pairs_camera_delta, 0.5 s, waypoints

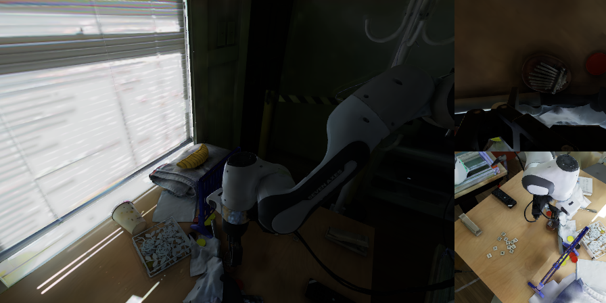R 15 314 686, -6 87 50, 11 50 -86, 87. Camera 697, 4 -84 -53

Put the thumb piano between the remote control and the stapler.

position x=-8 y=+37 z=+29 rotation rx=+2.7 ry=-4.9 rz=-5.0 grip=-1
